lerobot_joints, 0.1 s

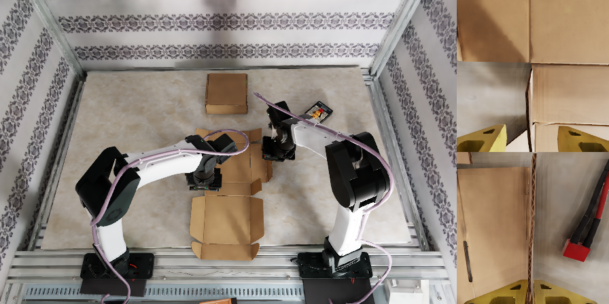R joints 21 106 66 -37 -8 25, 337 -144 36, 16 22 -96, -3 -97 -22, 1. L joints -46 106 71 -53 -4 -47, 229 64 47, 9 5 -100, -2 -100 -5, 29. Camera -179 -23 966, 50 1 -87, 0 -100 -2
{"right_j1.pos": 20.8, "right_j2.pos": 105.8, "right_j3.pos": 65.9, "right_j4.pos": -36.8, "right_j5.pos": -8.3, "right_j6.pos": 24.9, "right_grip.pos": 1, "left_j1.pos": -46.0, "left_j2.pos": 105.9, "left_j3.pos": 70.7, "left_j4.pos": -53.4, "left_j5.pos": -4.4, "left_j6.pos": -47.2, "left_grip.pos": 32}

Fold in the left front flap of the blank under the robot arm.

{"right_j1.pos": 20.8, "right_j2.pos": 105.8, "right_j3.pos": 65.9, "right_j4.pos": -36.8, "right_j5.pos": -8.4, "right_j6.pos": 24.9, "right_grip.pos": 0, "left_j1.pos": -46.0, "left_j2.pos": 105.7, "left_j3.pos": 71.2, "left_j4.pos": -53.8, "left_j5.pos": -4.2, "left_j6.pos": -47.3, "left_grip.pos": 32}
